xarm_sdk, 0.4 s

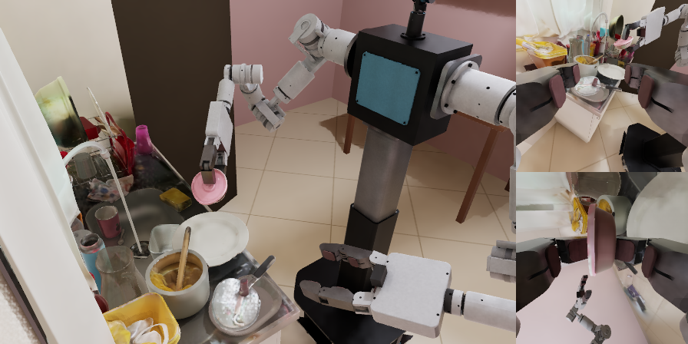R 637 -136 244, 55 66 -51, -43 -29 -85, 5. L 573 271 241, 39 -88 -27, -89 -44 15, 101. Base. Camera 1035 709 945, -46 -68 -56, -83 56 0
right.set_servo_cartesian([637.0, -135.8, 243.7, -120.8, 7.2, -44.2])
right.set_gripper_position(40)
left.set_servo_cartesian([572.8, 271.2, 241.0, 150.9, -72.0, -35.7])
left.set_gripper_position(840)
base.move(0.0, 0.0, 0.0)

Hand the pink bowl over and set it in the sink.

right.set_servo_cartesian([651.7, -234.5, 241.1, -126.9, 4.8, -47.5])
right.set_gripper_position(36)
left.set_servo_cartesian([570.2, 269.8, 241.8, 154.2, -72.4, -39.2])
left.set_gripper_position(842)
